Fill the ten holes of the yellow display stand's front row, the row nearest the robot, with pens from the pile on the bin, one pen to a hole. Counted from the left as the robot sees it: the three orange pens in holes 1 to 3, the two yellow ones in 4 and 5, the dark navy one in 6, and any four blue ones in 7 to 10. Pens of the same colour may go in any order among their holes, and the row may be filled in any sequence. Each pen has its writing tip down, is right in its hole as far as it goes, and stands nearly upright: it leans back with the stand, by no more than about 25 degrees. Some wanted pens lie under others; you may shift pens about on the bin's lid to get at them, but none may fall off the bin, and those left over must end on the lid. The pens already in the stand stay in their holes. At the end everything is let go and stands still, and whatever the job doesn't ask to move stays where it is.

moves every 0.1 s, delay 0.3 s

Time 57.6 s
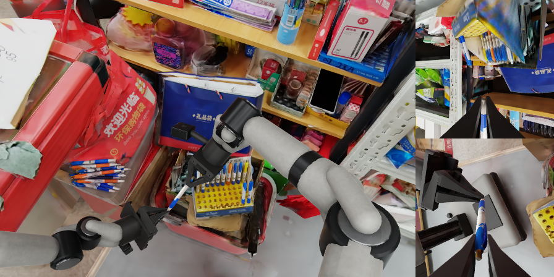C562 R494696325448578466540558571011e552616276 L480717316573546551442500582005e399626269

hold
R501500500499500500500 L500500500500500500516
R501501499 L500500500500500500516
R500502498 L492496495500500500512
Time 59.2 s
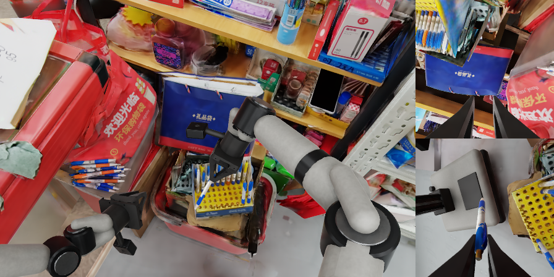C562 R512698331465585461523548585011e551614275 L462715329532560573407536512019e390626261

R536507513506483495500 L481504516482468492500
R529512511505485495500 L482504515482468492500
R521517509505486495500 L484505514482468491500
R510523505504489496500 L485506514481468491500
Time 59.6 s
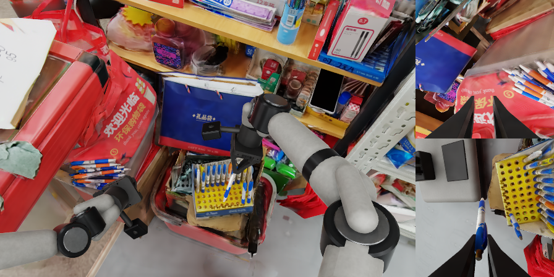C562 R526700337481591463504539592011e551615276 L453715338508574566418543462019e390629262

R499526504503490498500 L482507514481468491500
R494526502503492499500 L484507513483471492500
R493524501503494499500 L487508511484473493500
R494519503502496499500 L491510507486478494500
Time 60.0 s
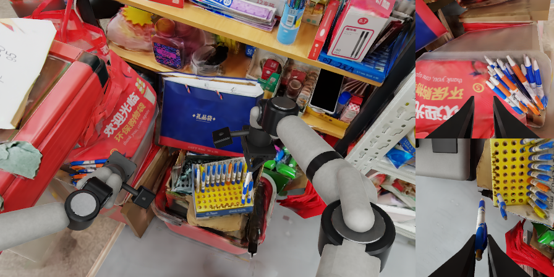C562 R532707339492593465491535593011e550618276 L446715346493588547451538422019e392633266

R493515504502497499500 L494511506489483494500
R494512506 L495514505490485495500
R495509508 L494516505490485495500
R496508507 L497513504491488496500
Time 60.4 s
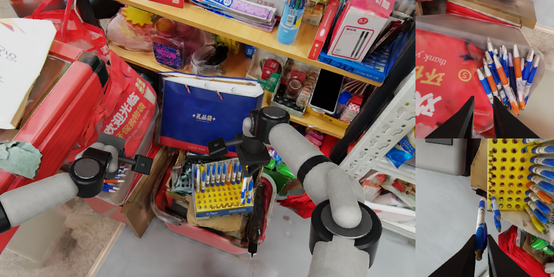C562 R531714339495594466486533593011e549622278 L440717351488595530481527406019e397637271

R495506507 L499511502493491496500
R496503505 L502508498495495497500
R497501504 L502505496497498498500
R497501503e494499502 L503504495
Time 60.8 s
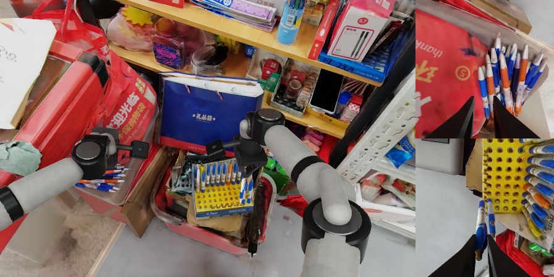C562 R530717341496594466486533593011e547624279 L437720355488597519498519402019e400640274

R497501503e494499502 L502503496
R497501502 L502503496
R496498504 L502503496
R498498503 L502502497
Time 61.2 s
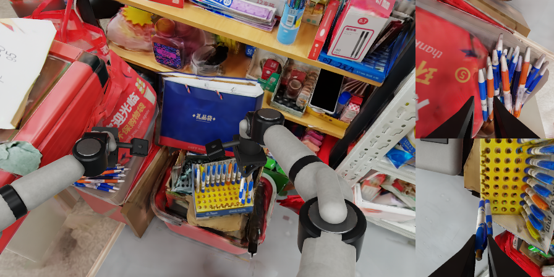C562 R530718341496594465486534593011e546624280 L437721355488598518500518402019e401641275

R498499502 L501501498
hold
hold
hold
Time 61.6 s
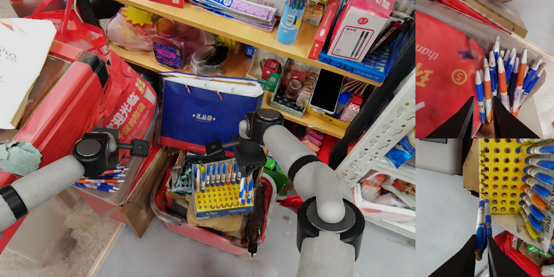C562 R530718342496594467486532594011e545624280 L437722354489598516500517401019e401642275

hold
hold
hold
R500503502 L502506501496500498495
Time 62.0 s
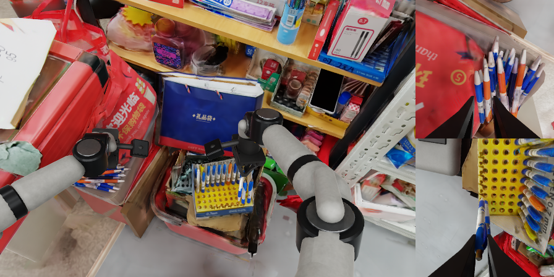C562 R529718342495594467486532594011e545624280 L437722354489598516501516401019e402642275

R499505504 L504513501493501496495
R500507502 L506518502492502495491
R500508499 L507520500492502496494
R501509497 L506516500496501497500
R502508497 L504512501
R502506497 L502506502
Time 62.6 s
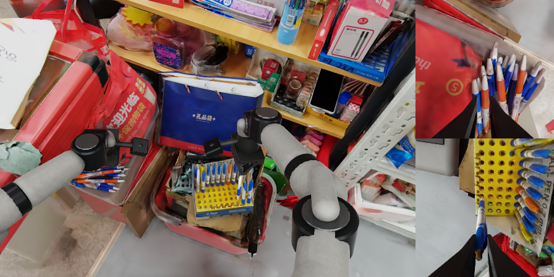C562 R529719343495594467486532594011e544625281 L438728355494600506502506400009e404644276

R502503498 L501502503
R502502498 L501499504
R502502498 L501499504
R502502498 L501499504
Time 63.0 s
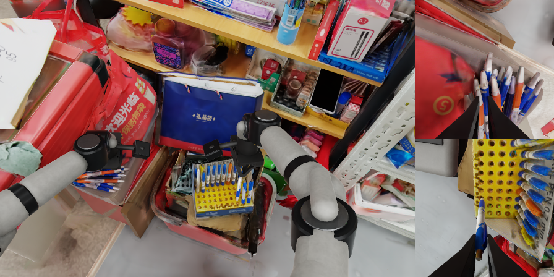C562 R528721343495595468485531594011e544626281 L439731354496600503502504400009e406647277

R502502498 L501499504
R502502499 L501499503
R501502499 L500499502
hold
hold
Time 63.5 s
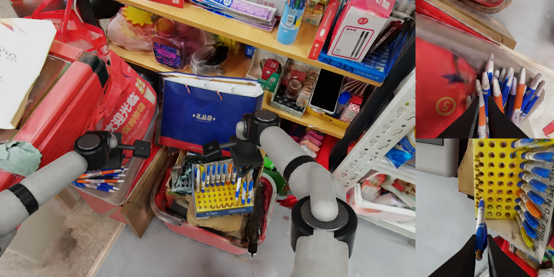C562 R528721342495594468485531594011e544626281 L440731354496600505501505400009e406647277

hold
R502500500 L499503501
R502499500499501500500 L499506501
R502499500 L500508501
R503499500 L501509499
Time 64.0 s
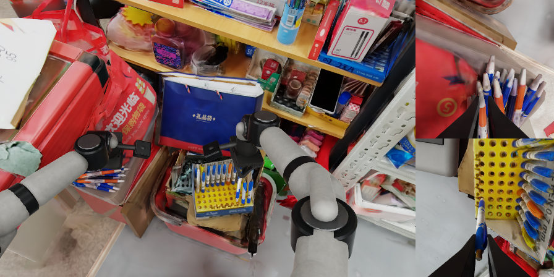C562 R528721342495594467485532594011e544626281 L439731355496600505501505400009e406647277

R502499500 L501506499
L501503499
hold
R499498500
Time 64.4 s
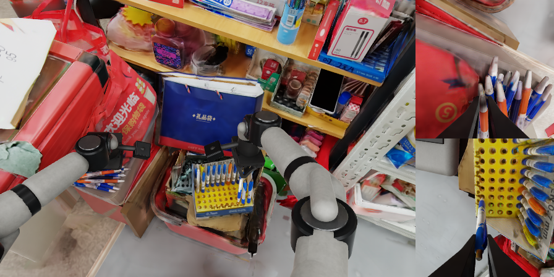C562 R530721342496594467486532594011e544626281 L439733355496600505501505400009e407648277

R500498500
hold
hold
hold
hold
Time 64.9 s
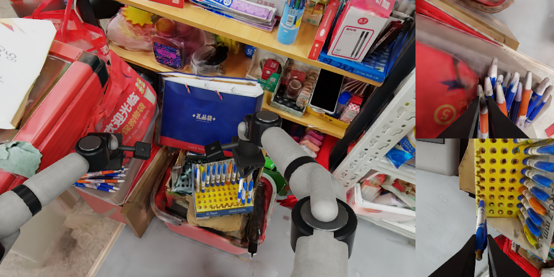C562 R530721342495594467486532594011e544626281 L439734355496600505501505400009e407648277

hold
R498500501
R497500501
R498501500
R498501500
R498501500
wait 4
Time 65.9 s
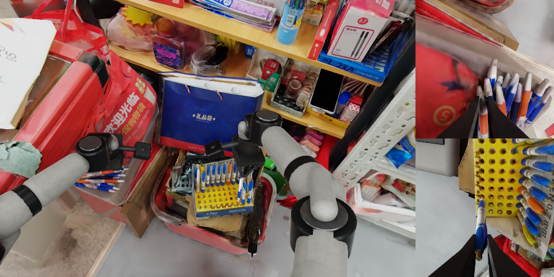C562 R529721343495594467486532594011e544627281 L439734355496600505501505400009e407648277

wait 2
R499504498
R499507497
R499509497
R500509498
R500506499
R500503500
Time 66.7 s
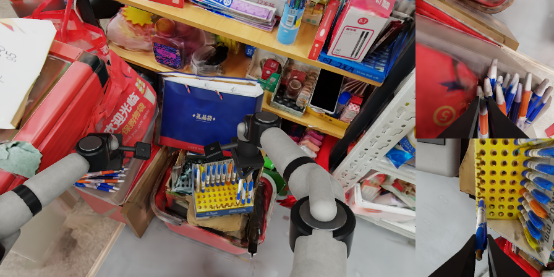C562 R529723341495594466486533593011e544627281 L439734355496600505501505400009e407648277

hold
hold
hold
hold
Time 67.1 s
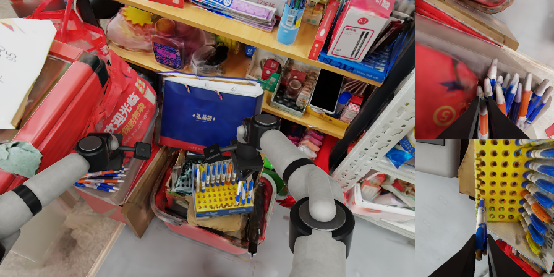C562 R529724341495594466486533593011e544628281 L439734355496600505501505400009e407648277

hold
hold
hold
hold
R500506498
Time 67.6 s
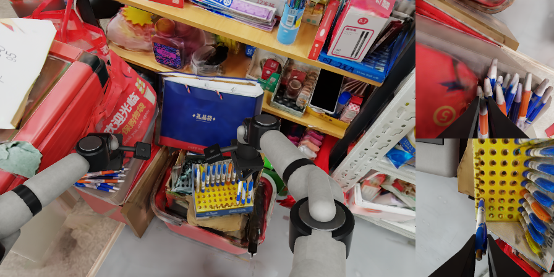C562 R529724341495594467486532594011e544629281 L439734355496600505501505400009e407648277

R501512496
R501514495
R501512495
R500505498
R501502499
hold
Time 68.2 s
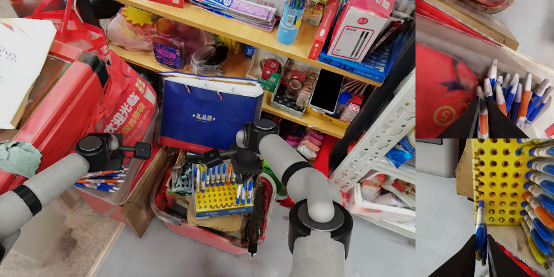C562 R529729340495594467486532594011e544630281 L439734355496600505501505400009e407648277

hold
R501504499 L500500500500500501495
R501508497 L500500500500500501495
R501511496 L500499500500500501495
R501511496 L498499501500500500495
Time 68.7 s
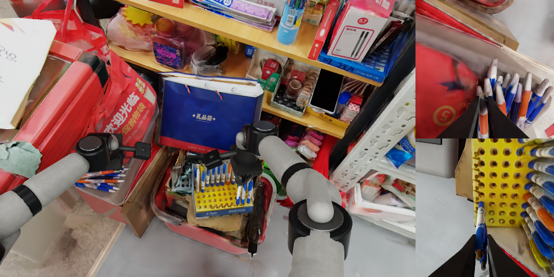C562 R529729340495594467486532594011e544631281 L439734355496600505501505400006e407648277

R501507497 L498499500500500500495
R501503499 L498500499499500501505
hold
hold
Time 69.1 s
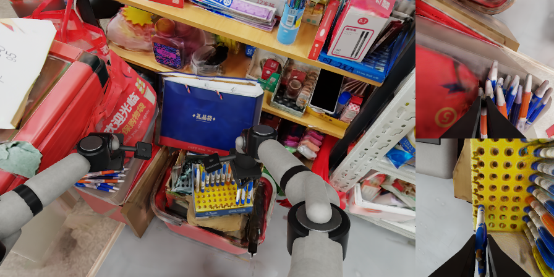C562 R529733339495594467486532594011e544632281 L440733355496600505501505400006e407648277

hold
hold
hold
hold
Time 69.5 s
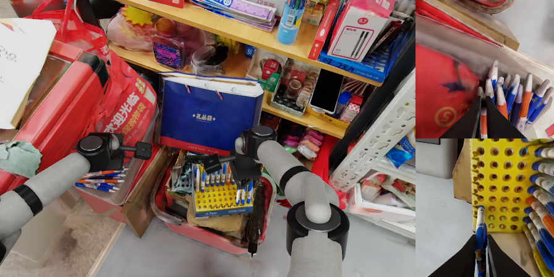C562 R529733339495594467486532594011e544632281 L439734355496600505501505400006e407648277

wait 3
L500497499
L499493498
L499488498
L498485496
L499484496
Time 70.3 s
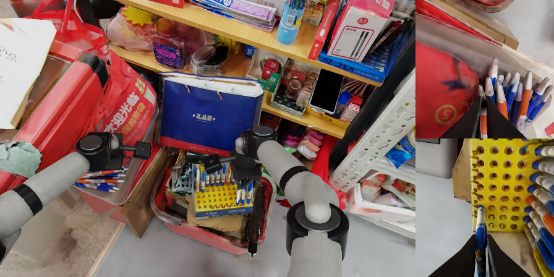C562 R529733339495594467486532594011e544633281 L439732355495600505501505400006e406647277

L499483496
L499490497
L500496497
L501501496
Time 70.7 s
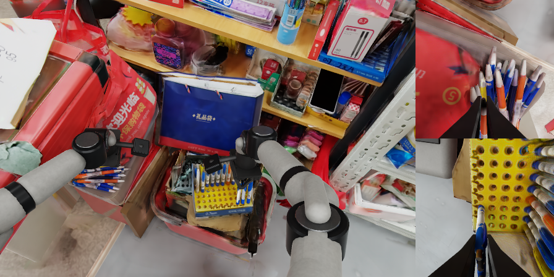C562 R529733339495594467486532594011e544633281 L438726355495600506500506400006e405645277

L502502496
L502502496
L502502496
L501501497
hold
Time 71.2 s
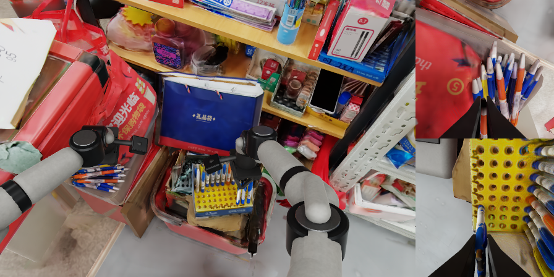C562 R529733339495594467486532594011e544633281 L438725355495600506501506400006e404643276

hold
hold
hold
R500500499500500499519 L506495498503504501500
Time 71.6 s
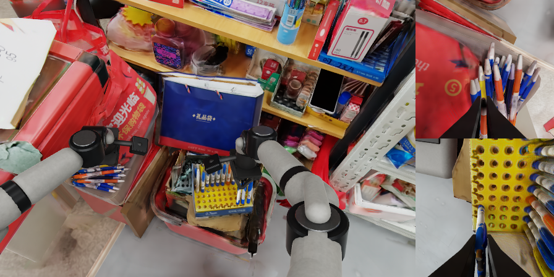C562 R529733339495594467486532594011e544633281 L438725354495600505501505400006e403643276

R499500499500499500519 L511490496506509502500
R499492502501500500513 L519483495511517503500
R500485504 L520476497515522505500
R499476507 L519482493519528506500
R500469511 L518490490520531507500
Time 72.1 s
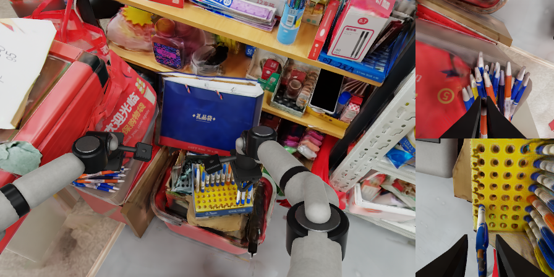C562 R529733338496594467486533593029e544632281 L443723350495599510490510401006e401641274

R494463508499505502500 L515496486519532507500
R487460504497510504500 L515496487519531507500
R479456499495516506500 L516493489520531506500
R474455495494520507500 L518493488520532506500
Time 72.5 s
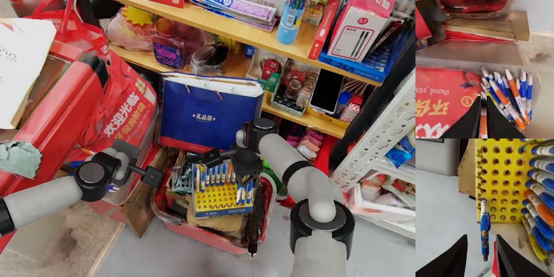C562 R529723340495594465488534593029e544627281 L451720344496593536450529419006e395636269

R471455493493521507500 L519495485520532506500
R472455493493521507500 L520495485520532506500
R473455493493521507500 L521495485519533506500
R473455492493521507500 L521494485519533507500
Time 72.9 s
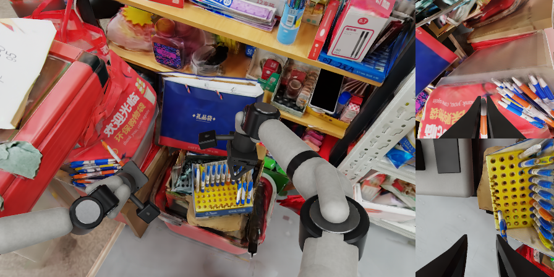C562 R520707337478589460509543590029e546619279 L458719338508581558419540457006e392632265

R476460494494520506500 L520495485519532507500
R478464495496518506500 L518497484519532507500
R483473497497514504500 L519498484519532507500
R487479497498510503500 L521498483519533507500
